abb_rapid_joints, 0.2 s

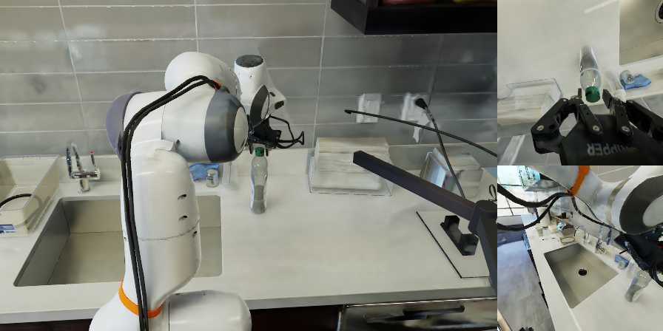R joints -20 11 -22 -109 5 141 -1, 521 -459 220, 26 -25 -93, 69 72 0, 47. Camera -446 101 834, 76 -41 -51, -47 -88 0
MoveAbsJ [-20.4,11.0,-22.0,-109.0,4.7,141.0,-0.9], vmax, fine, tool0;
g_MoveTo 47.1;

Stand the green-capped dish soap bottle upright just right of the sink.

MoveAbsJ [-20.5,10.7,-21.7,-109.8,4.6,141.8,-0.8], vmax, fine, tool0;
g_MoveTo 6.6;
